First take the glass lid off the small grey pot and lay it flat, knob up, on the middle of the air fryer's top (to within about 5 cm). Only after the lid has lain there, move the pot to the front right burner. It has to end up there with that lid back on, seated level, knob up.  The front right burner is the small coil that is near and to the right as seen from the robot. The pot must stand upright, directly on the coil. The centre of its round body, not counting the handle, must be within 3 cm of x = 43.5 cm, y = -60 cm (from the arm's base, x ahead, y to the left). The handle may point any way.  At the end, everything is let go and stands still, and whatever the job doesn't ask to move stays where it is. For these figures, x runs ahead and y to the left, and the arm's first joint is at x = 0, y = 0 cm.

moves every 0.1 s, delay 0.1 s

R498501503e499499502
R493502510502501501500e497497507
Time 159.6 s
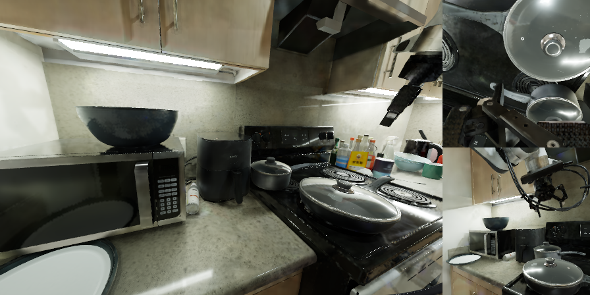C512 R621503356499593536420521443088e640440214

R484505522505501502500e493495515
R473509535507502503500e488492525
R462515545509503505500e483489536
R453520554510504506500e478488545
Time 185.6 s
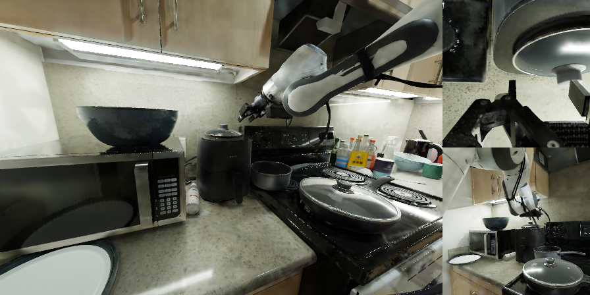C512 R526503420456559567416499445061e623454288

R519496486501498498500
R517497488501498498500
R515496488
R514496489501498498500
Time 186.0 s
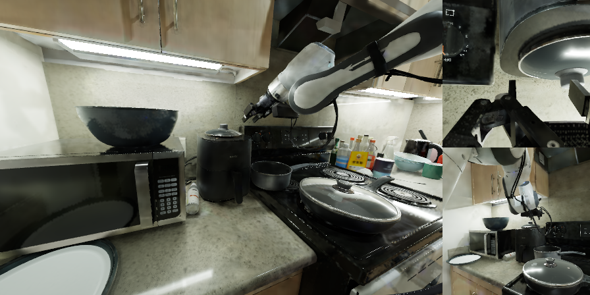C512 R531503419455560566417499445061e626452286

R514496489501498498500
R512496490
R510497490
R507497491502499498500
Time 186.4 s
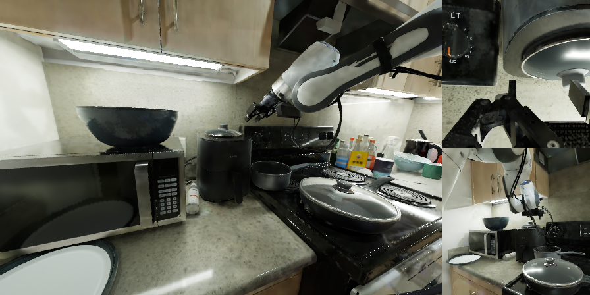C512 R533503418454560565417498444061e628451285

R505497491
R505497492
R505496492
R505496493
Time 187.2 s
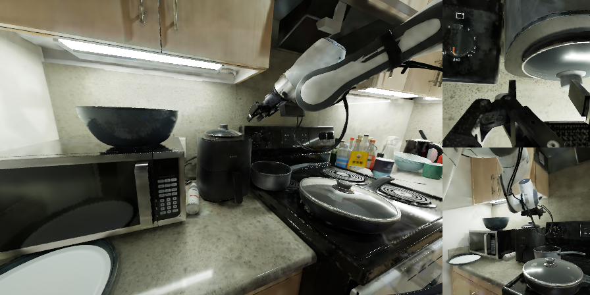C512 R535502416455560566418501443061e628449282

hold
R499501502
R499500502
R499500502
R499500502
R499500502
R498500502
R498500501
R498500501
R498500501
R498500501
R498500501
hold
R499499501
R499499501
R502501503e500501502
R511507509498501498500e501503504
R524516518496502496500e501505508
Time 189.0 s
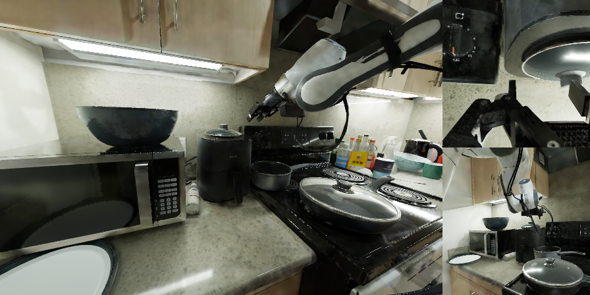C512 R535502416455560566418501443061e628449282

R539527527492503493500e501508512
R552538534489504490500e500512516
R558547535487503489500e498515520
R560553533484501488500e497518523
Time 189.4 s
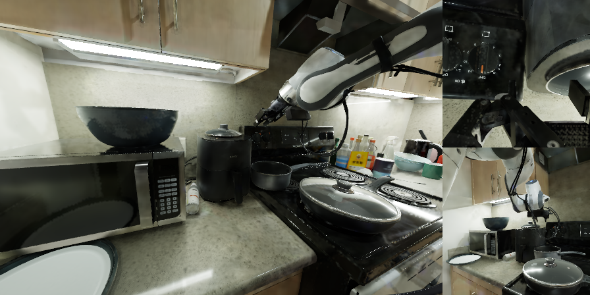C512 R547510423461567563416502445061e629452285

R560558528482498489500e495520525
R557559523481495490500e494522526
R552557517482492492500e492523526
R545553511483490495500e491524525
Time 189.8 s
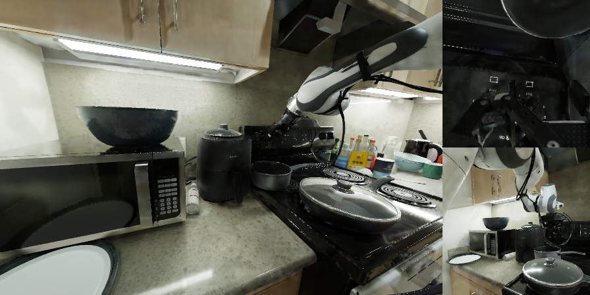C512 R566528430468581548418501443061e629457292

R538547506484488497500e490524524
R530539502486487499500e490523522
R523531501488486500500e489522520
R516522500491487501500e489520517
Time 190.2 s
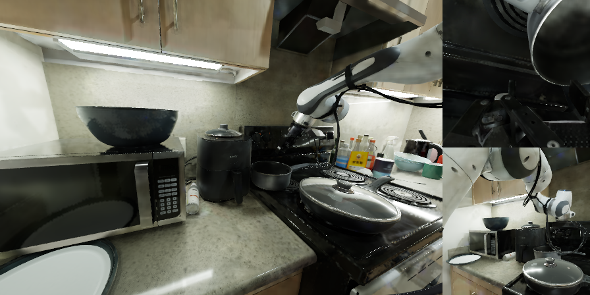C512 R578544431465589530425493434061e627463298

R511515500493488502500e490518515
R508509500495491502500e492514512
R506504501496494501500e494511508
R506500502498497500500e496507506
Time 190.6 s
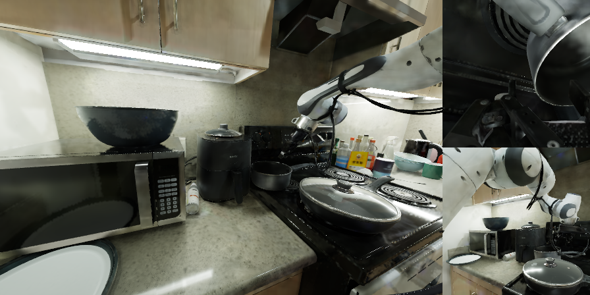C512 R580551430459589519435486425061e625467301

R506498503
R507497503
R508497502
R508498501
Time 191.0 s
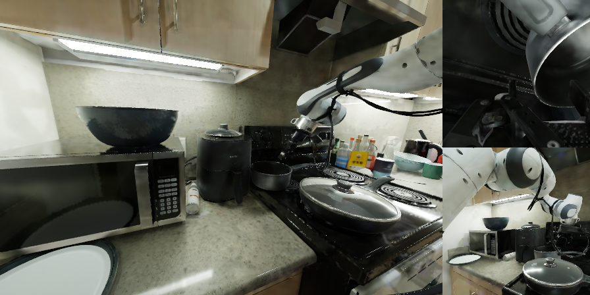C512 R580551430459589518437486424061e624468302

R507498501
R504499501
hold
hold
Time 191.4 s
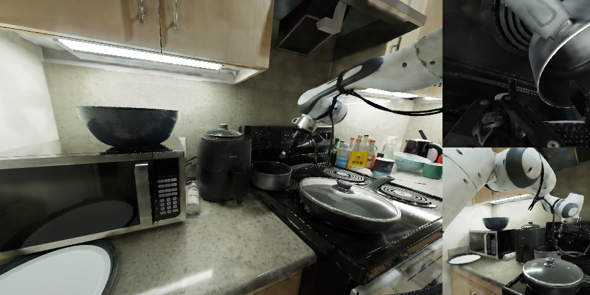C512 R582550430459590517437486424061e624468303

hold
hold
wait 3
R498505501500501500484
R495510502500501499484
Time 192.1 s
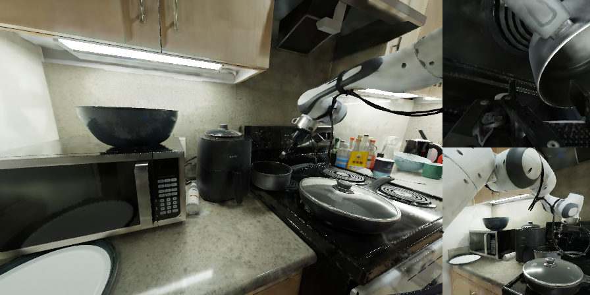C512 R582550430459590517436485424060e624469303

R491519504501500498488
R488524506
R490522508502500497500
R492520509503501497500
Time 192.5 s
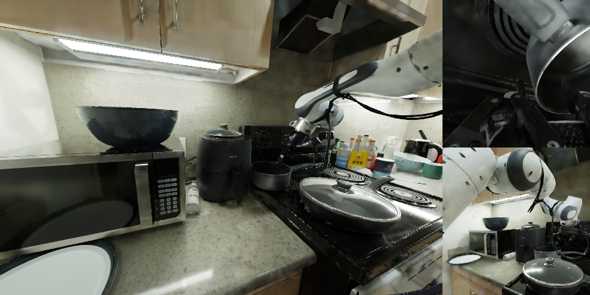C512 R579555430459590516437485424045e623470304

R495517509503501497500
R497514509503501497500
R498512508503500497500
R500510507503500496500
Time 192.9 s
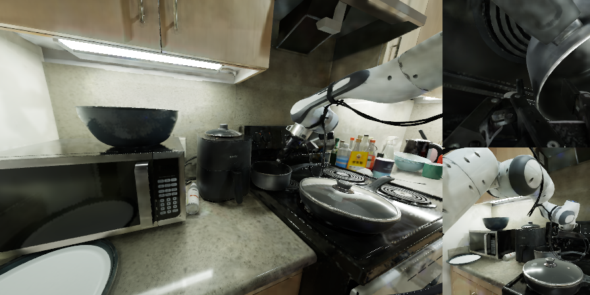C512 R576560431460590516436485424046e621473306

R500509507503500496500
R499509507503501496500
R499509507503501497500
R499508506503501497500
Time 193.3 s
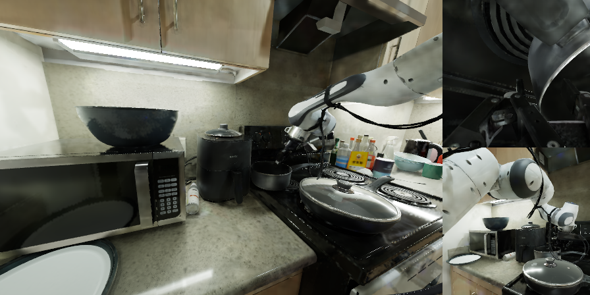C512 R575563432461590517436487424046e620474306

R501506506502500497500
R503504505502500497500
R504502505502500497500
R504501504502500497500
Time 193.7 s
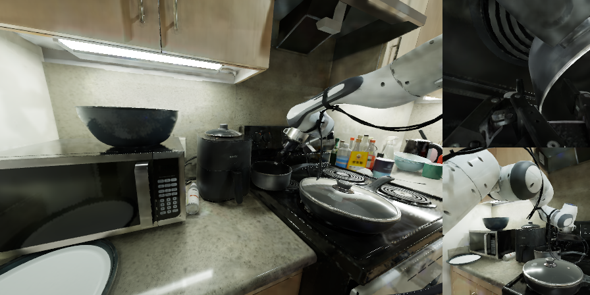C512 R574564432461591517436487424046e620475307

R503501504502500498500
R503501504502500498500
R502501503
R501501502
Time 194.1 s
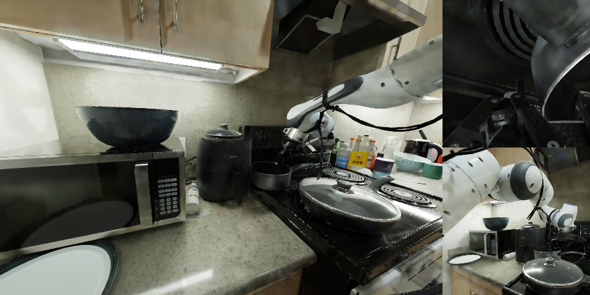C512 R575564433462591518436489424046e620475307

hold
hold
hold
hold
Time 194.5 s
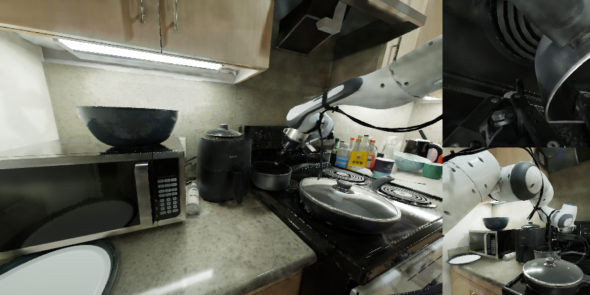C512 R575564433463591519436490424046e620476307

hold
R499500499500500500460
R500500499500500500460
R500500499500500500460
R500500499500500500467
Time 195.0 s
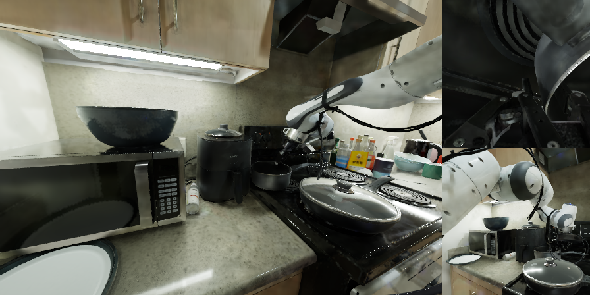C512 R575564433463591519436490424027e620476307

R501500499500500500478
R501501499500500500488
R501500499500500500494
R501500499500500500494
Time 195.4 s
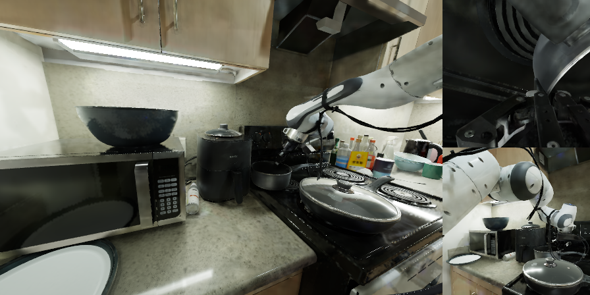C512 R575564433463591519436490424006e620475307

R501500499500500500494
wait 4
R503493499498500502494
R504485499497500504494
R515472500496502505494
R523458502496503505494
R534441504497504505494
R540428506498506505494
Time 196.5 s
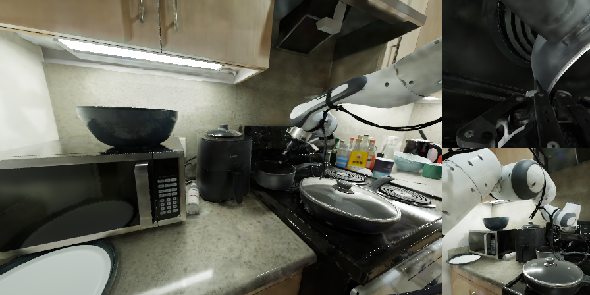C512 R581562434463591518434488426006e623475307

R539431504498506505494
R537440502498507504494
R534451500498507504494
R521464499499505504494
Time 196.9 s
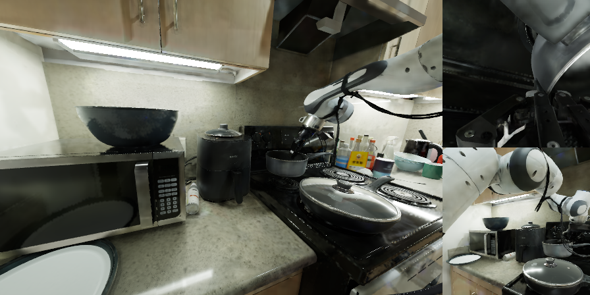C512 R596548436464591521429488430006e628471304

R522472497499505504494
R526477496499506504494
R534479494498508504494
R527479493498506504494
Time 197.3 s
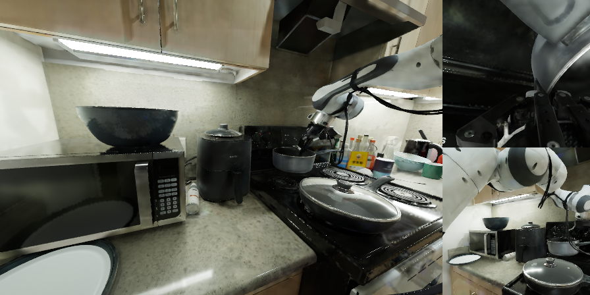C512 R606545437465591523425488435006e631469303

R530479492499507504494
R530479491499507504494
R535479491499508504494
R526479492500507504494
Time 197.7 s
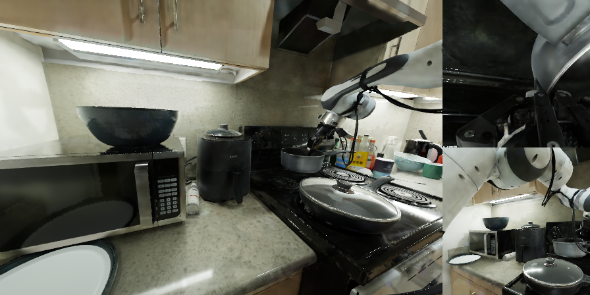C512 R616545436466591524422487439006e634468302

R528480493500507504494
R530480494501507504494
R535480494501508503494
R527480496501507503494
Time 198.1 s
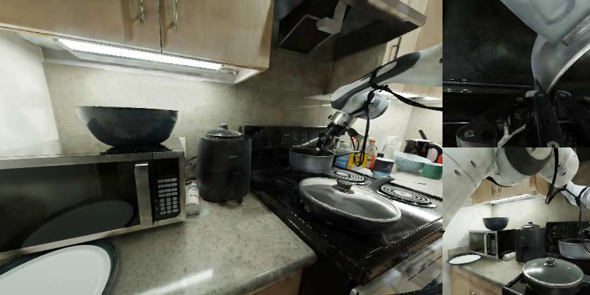C512 R630544435468591526417486446006e637467300

R529480496501507503494
R530479496502508504494
R535479496502509504494
R527479497502508504494
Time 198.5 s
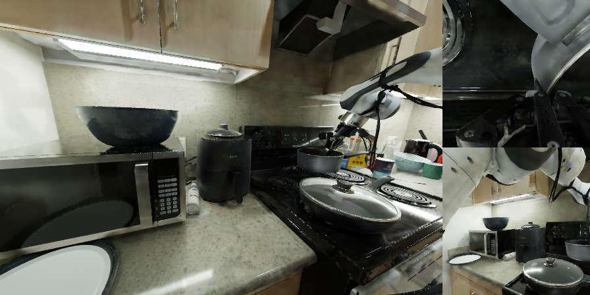C512 R642544434470591528414486452006e640466299

R529480497501508504494
R530480497501508504494
R535480498502509504494
R527479499502507504494
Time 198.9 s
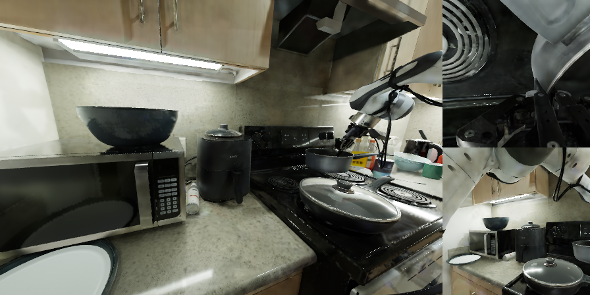C512 R654545433472591530410486458006e643466298

R529479500502507503494
R531479501502508503494
R535479502502509504494
R527478504502507504494
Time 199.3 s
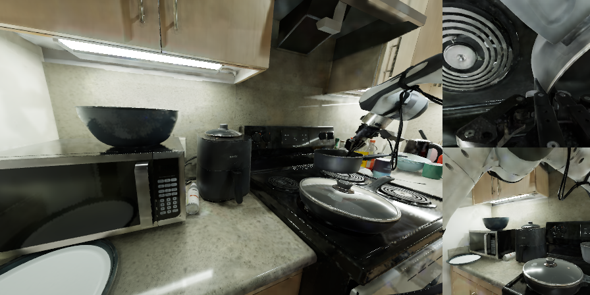C512 R666545431475591532407487465006e646466297

R530478505503507504494
R532479506503507504494
R537480507502508504494
R529482509502507504494
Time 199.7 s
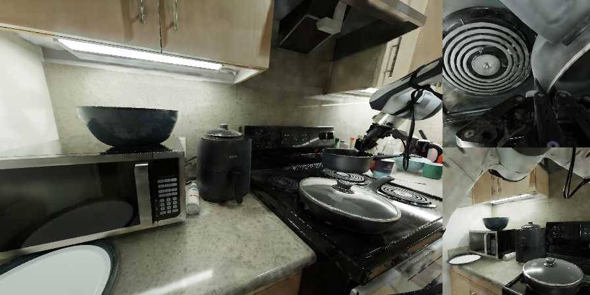C512 R677544429477591534405487472006e649466296

R530483509502507504494
R531483509502507504494
R536482508502508504494
R528482508502506505494
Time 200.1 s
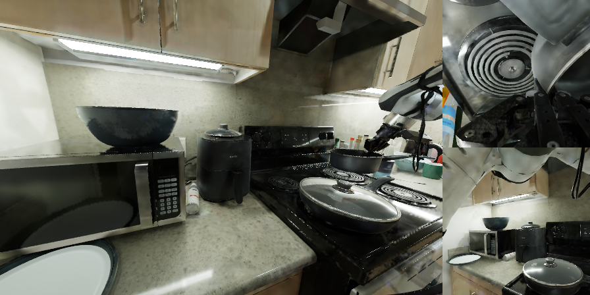C512 R689544428481591536403488479006e652468296

R530482506502506505494
R532483505502507505494
R537483503502508504494
R528483504502506504494
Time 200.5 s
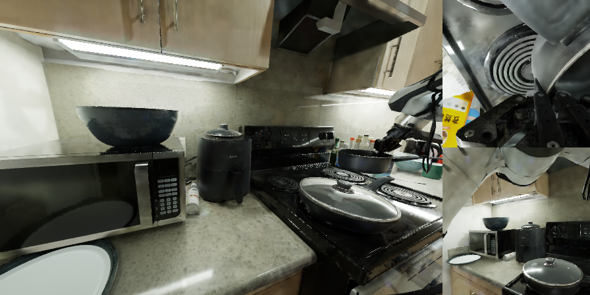C512 R701544427483591538402487487006e656471297

R528484500502507504494
R528485496502507504494
R532486493503508504494
R524485496503507504494
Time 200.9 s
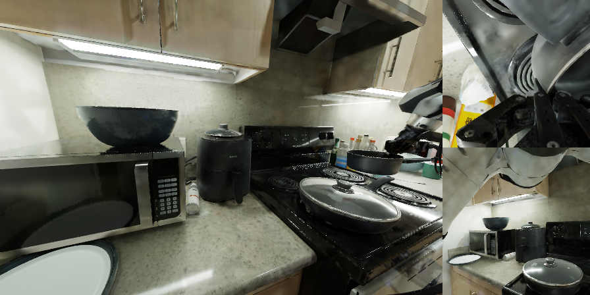C512 R712545424486591539401487494006e659472296

R524487491503507504494
R524489486503508503494
R526491481503509503494
R518489484503507503494
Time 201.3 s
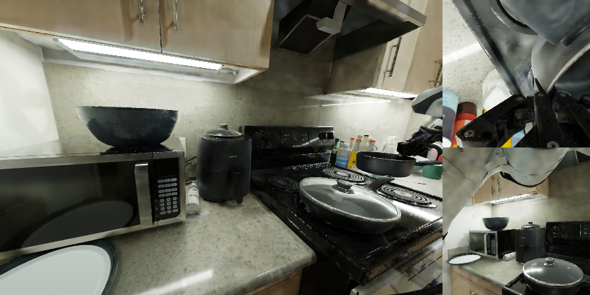C512 R722546419488591540401487501006e662472295

R515488477503507503494
R513486472503508503494
R513487466504508503494
R508485472503506502494
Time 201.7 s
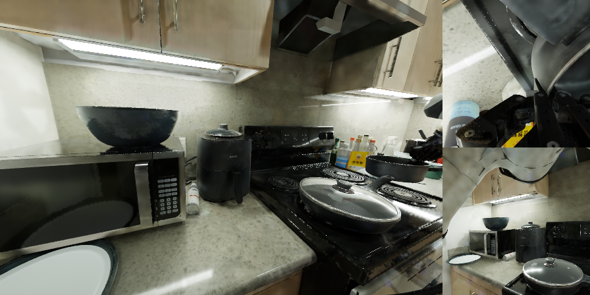C512 R730550411491591540401486510006e663470292

R506492471503505502494
R504500472504504502494
R505507471504505502494
R502502478504503502494
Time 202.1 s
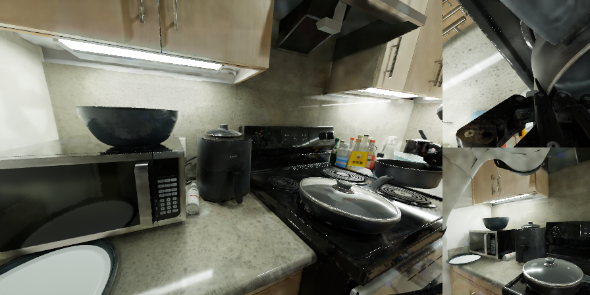C512 R735554402494591541402486517006e663466288

R499506485503501501494
R496506493504500501494
R494507498504500501494
R494502501504499501494
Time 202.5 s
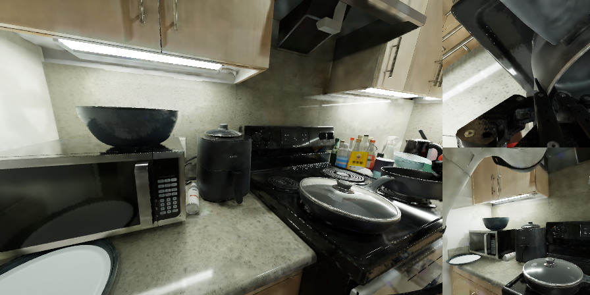C512 R737562396495591540403486520006e664465287

R495500504504499501494
R496499507505499501494
R496502507504498501494
R496504506503498501494
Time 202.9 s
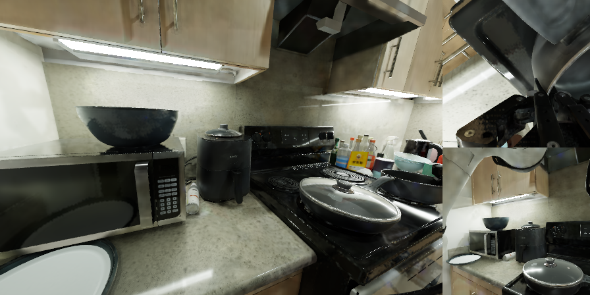C512 R736566395495591541403485521006e664465287

R497505506503498501494
R498505507503498501494
R498507507503498501494
R498510507503498501494
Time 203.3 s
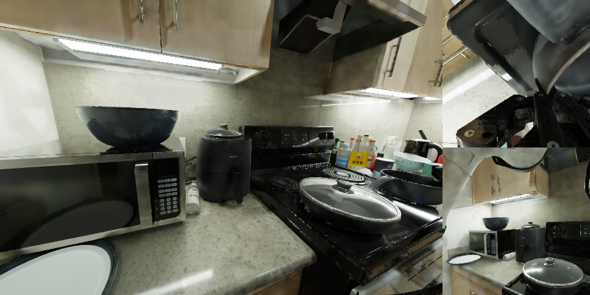C512 R736567395495591542403485521006e664465287

R498511507503498501494
R498511507503498501494
R498511507502498501494
R498511506
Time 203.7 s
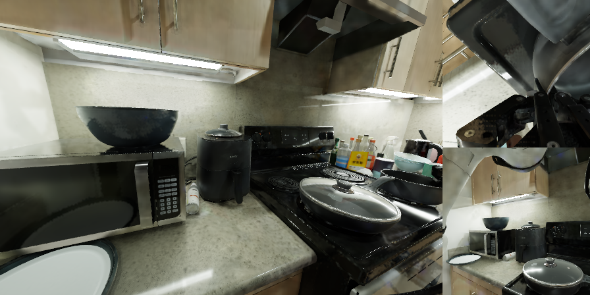C512 R736567395495591542403485520006e664465287

R498511506
R498511506
R498511506
R498511506
R498511506
R498511506502498501540
R498511506502498501540
R498511506502498501540
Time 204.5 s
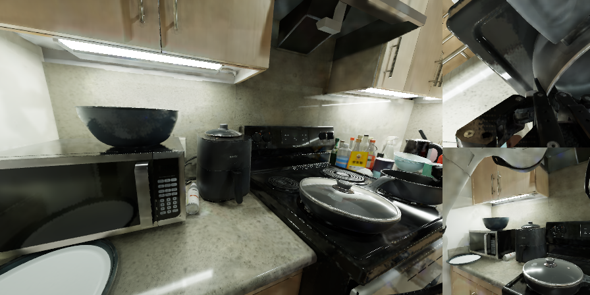C512 R736567395495590542403485520012e664466287

R500505506502499500540
R502489501502499500540
R503476497501500500533
R503459488500500499523
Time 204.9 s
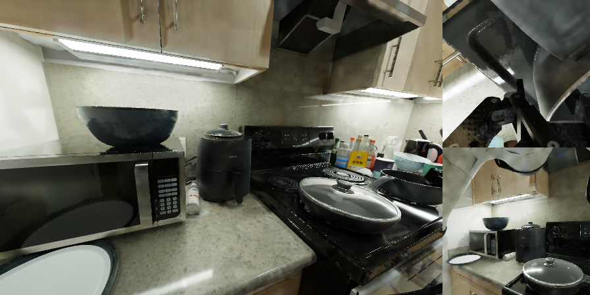C512 R735571396494590543403484519051e665467288

R501446479499501500514
R486435474496500498500
R471430470493500497500
R452432473491500496500
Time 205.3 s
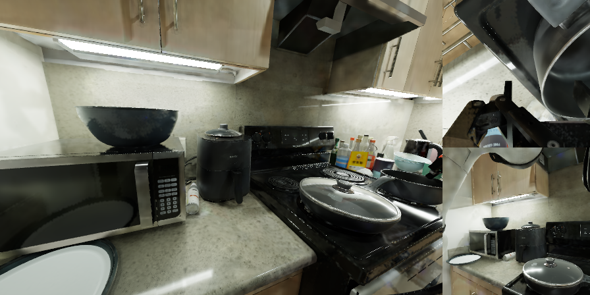C512 R737558394496589545403487518069e662462284

R438436476489500495500
R449457479491501496500
R453464478491502496500
R458467476491502496500
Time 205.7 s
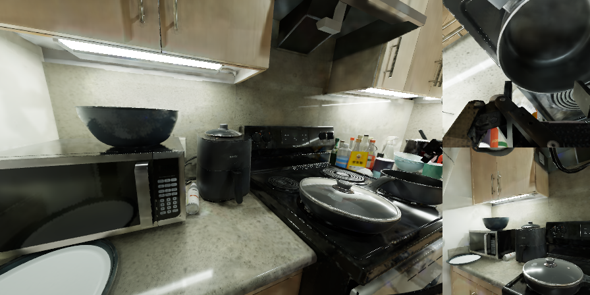C512 R723541393500592540402493516070e651452278

R465471477491502496500
R468472479492502497500
R479480480494503498500
R488488481495503499500
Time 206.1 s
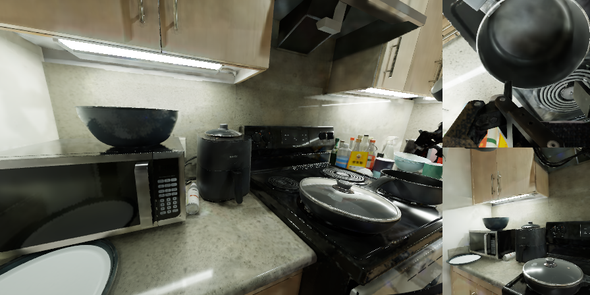C512 R713533392504593535401498515070e645447273

R495495481496503499500
R498498482496503500500
R498498484496503500500
R498496486497503500500
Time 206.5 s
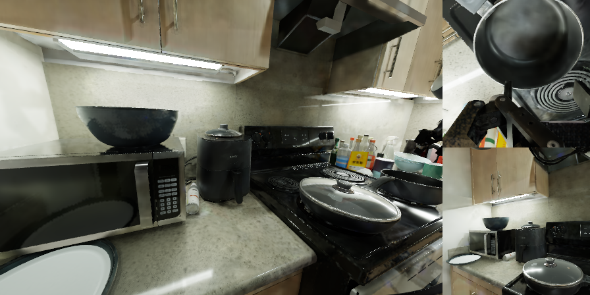C512 R712532391505594534401499516070e644446271

R497495488497503500500
R497495492
R497497495
R499499498
